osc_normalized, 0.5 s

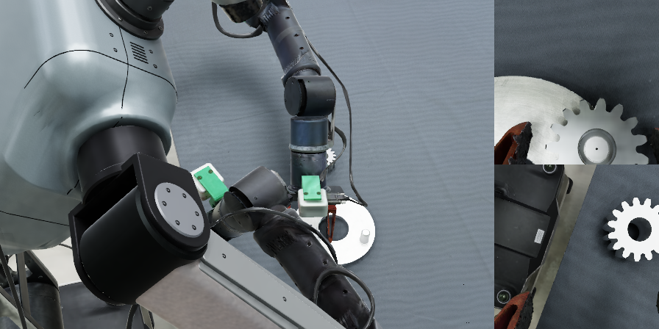R 121 -43 69, -13 40 -91, 95 32 0, 57. L 263 -67 23, -18 -64 -75, -96 28 -1, 58. Camera -2 -611 1049, 17 56 -81, 96 -28 0

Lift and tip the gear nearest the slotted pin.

[0.028, 0.064, -0.019, 0.007, 0.003, -0.002, -0.27, 0.010, 0.065, 0.171, -0.005, 0.002, -0.002, -0.28]
